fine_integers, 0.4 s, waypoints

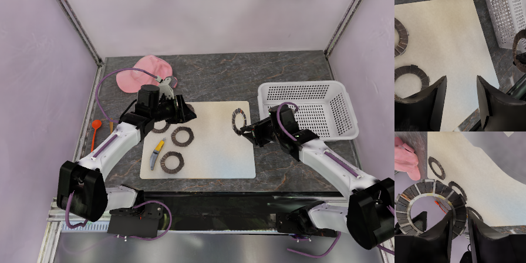R 288 -78 136, 54 45 -72, -64 -35 -69, 20. L 321 133 170, 60 -60 -52, -27 -77 58, 40. Camera -133 5 945, 44 10 -89, 11 -99 -6
28772,-7847,13648,-20951,11689,-3501,1972,32053,13321,17016,22735,-531,9169,3969

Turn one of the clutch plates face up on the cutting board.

26307,-11847,10923,-25604,14663,-5393,0,32567,18832,11128,26753,-6479,8849,3978
